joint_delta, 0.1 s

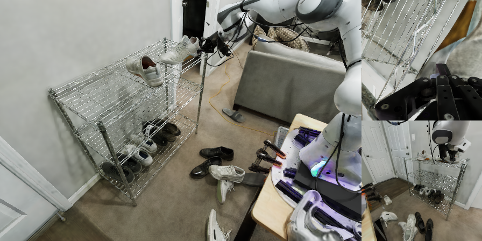R joints -43 52 25 -78 45 153 -15, 803 -310 182, 71 25 -66, 49 50 71, 0. Camera 204 665 650, 43 -57 -69, -79 -61 1

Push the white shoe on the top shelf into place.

R525541479577476480535501
